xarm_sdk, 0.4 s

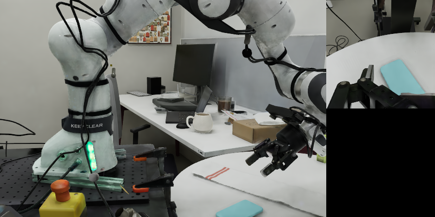R 450 -43 143, -81 -10 -58, -8 100 -6, 88. Camera 118 -830 486, 9 98 -20, 100 -10 0
arm.set_servo_cartesian([449.5, -42.8, 143.2, -174.6, -54.2, -179.9])
arm.set_gripper_position(850)

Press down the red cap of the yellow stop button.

arm.set_servo_cartesian([378.6, -86.5, 221.4, -169.0, -48.5, -201.1])
arm.set_gripper_position(838)
